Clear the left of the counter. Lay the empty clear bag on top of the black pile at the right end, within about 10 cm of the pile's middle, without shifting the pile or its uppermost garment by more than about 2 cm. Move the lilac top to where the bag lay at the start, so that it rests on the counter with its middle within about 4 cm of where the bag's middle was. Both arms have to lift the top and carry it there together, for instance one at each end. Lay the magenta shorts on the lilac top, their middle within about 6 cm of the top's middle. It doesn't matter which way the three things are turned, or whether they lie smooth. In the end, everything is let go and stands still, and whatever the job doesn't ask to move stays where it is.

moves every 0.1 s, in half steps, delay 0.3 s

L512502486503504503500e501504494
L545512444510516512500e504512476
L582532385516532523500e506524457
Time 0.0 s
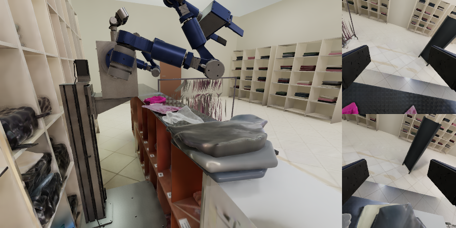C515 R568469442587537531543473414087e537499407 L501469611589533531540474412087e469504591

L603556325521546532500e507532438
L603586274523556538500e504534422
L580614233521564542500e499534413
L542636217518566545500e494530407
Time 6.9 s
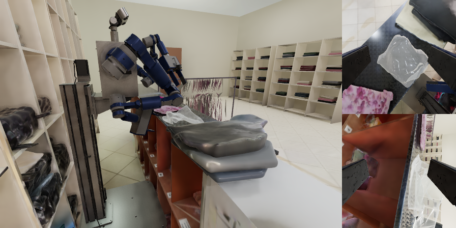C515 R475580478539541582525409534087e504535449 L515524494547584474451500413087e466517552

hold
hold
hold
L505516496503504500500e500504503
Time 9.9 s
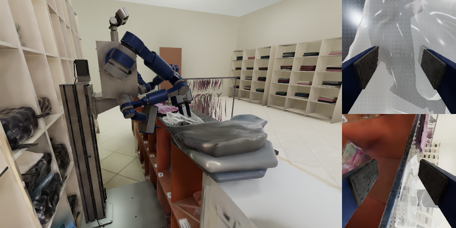C515 R483580485537541583517409537058e511521452 L523577492523595478431500428057e457534551

L469504509
L470504511
L472504510e476524486
L473504509e471524480
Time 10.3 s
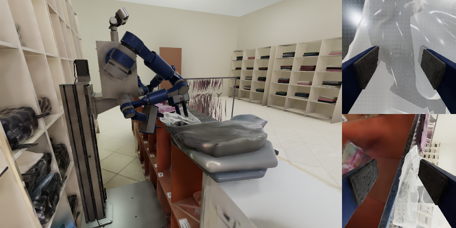C515 R483580485537541583517409537058e511521452 L518576493524595478431500428056e453540549

L471504508
L469506509
L469506509
L470504511e474520487
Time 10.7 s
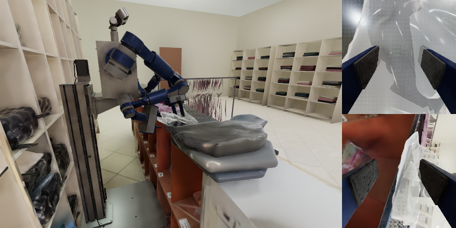C515 R483580485537541583517409537058e511521452 L513576495524595478431500428056e449544548

L470504511e471520483
L472504507
R500500500502500499460 L484504505
R500500500502500499460 L495504504
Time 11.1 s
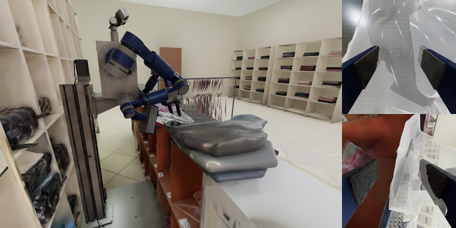C515 R483580485537541583517409537058e511521452 L507576496524594478431500427056e445548547

R500500500500500500465 L497504503
R500500500500500500477 L497504503
R500500500500500500478 L497504503
R500500500500500500478 L496504501
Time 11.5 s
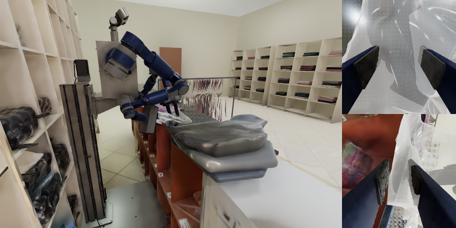C515 R483580485537541584517409537024e511521452 L505577497524595478431500428056e443549546

R500500500500500500478 L497504503
L501492504
L504480505
L504476505e502486478
L507474502e501486476
L508472501
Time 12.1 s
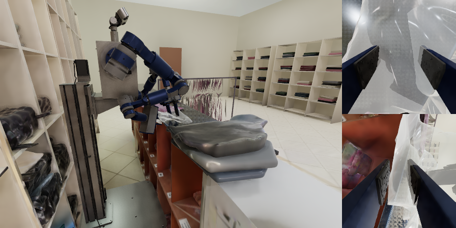C515 R483580485537540584516408536023e511521452 L504576497523595478431500428056e443548545

Re502502499 L504484502e512490506
Re502502499 L501496502e512498518
L504488502
Re500502500 L504488502e509492505
